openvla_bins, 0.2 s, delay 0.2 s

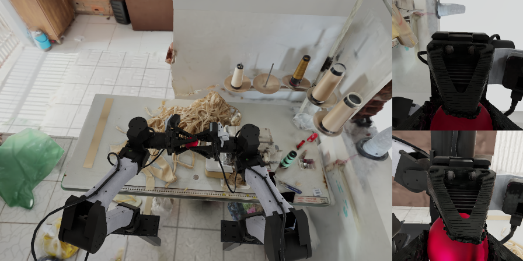R -10 42 776, -100 -5 2, 6 -86 51, 42. L -9 38 780, 100 3 -1, 1 -53 -85, 41. Camera 1000, 1 -52 -86

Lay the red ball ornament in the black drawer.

128 128 128 128 128 128 97 128 128 128 128 128 128 92
